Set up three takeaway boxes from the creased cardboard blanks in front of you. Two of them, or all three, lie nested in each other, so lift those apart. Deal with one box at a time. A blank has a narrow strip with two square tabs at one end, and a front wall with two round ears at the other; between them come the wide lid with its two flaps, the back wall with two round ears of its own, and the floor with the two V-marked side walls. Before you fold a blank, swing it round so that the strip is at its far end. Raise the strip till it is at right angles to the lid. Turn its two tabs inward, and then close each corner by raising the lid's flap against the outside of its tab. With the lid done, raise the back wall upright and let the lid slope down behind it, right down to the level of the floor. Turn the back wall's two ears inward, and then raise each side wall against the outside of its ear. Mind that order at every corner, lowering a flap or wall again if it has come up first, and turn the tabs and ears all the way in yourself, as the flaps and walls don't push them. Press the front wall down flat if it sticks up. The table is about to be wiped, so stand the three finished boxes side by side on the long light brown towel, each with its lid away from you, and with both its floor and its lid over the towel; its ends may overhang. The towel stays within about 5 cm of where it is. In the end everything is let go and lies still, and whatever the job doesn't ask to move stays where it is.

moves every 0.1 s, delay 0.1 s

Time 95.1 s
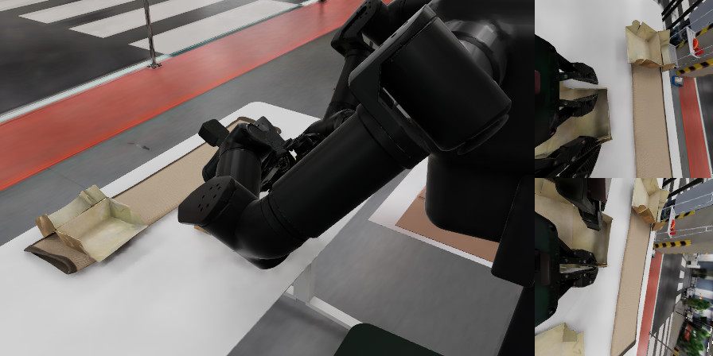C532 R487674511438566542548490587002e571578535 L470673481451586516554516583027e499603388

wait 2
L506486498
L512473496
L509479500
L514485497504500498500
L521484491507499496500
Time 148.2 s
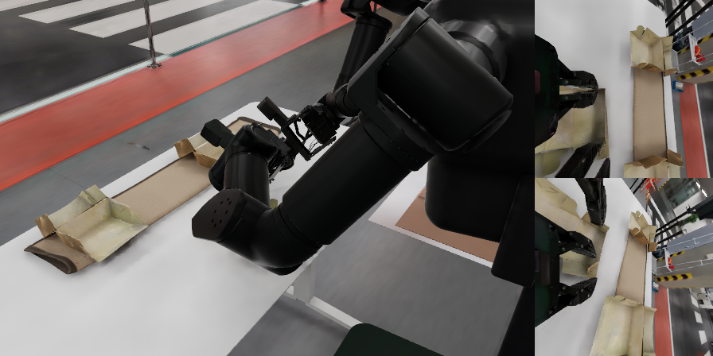C532 R485673514425566496516524596050e575561543 L471673480450586512548516586002e504607389

R499497481500503501485
R501498479500505501485
R500499480499506501485
R497499484499506501492
R500494496495507502515
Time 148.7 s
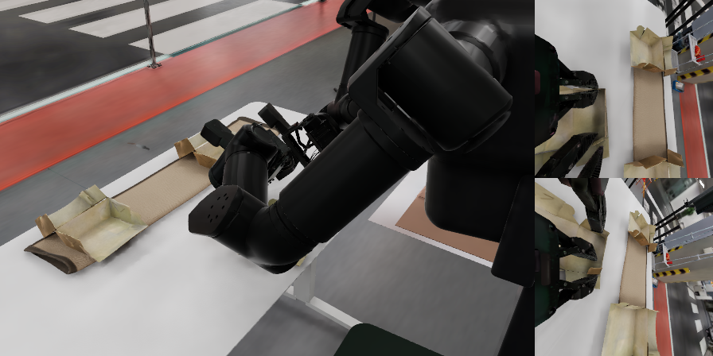C532 R485673507424565504525523594034e574565542 L471673480449585512548516586002e502606389

R504490506491507503518
R503491516491508504534 Le494495500
R500494517492509504525 Le494494500
R499495516492509504536
R499495516492508504526
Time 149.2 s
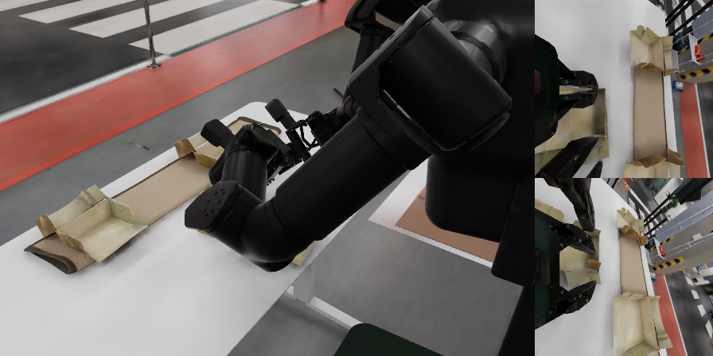C532 R486671512422563504535537586069e578567543 L471673480449585513548516586002e501605389

R497510511496507503520
R495523505499506501510
R497520497
R498507496
R497500497
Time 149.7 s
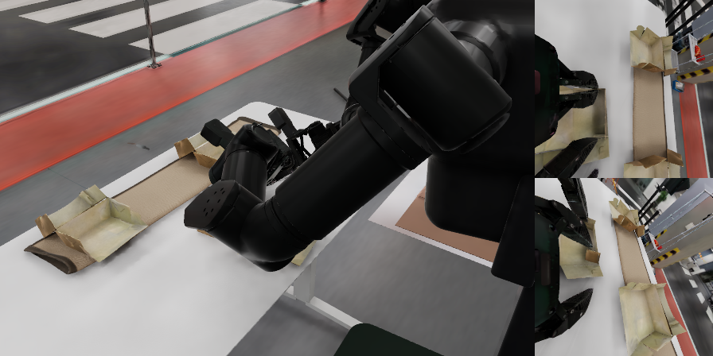C532 R486677515422562508542542581094e579573542 L471673480449585513548516586002e501604389

R498497493500500501482 Le494494500
R500494491500500501482 Le493494500
R501492490506500498472
R501491492513500495480
R496490489515499494472
